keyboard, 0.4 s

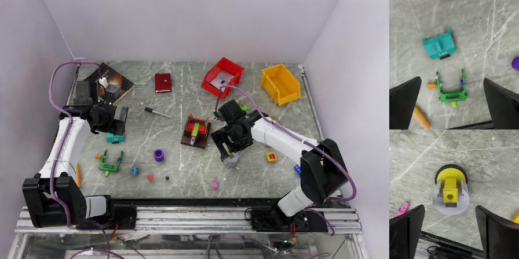R 169 880 439, -14 96 24, 86 0 51, 74. L -275 803 495, 14 83 55, 97 0 -25, 90. Camera 953, 3 85 52, 100 -3 0

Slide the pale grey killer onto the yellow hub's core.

R> r2 q15 l2
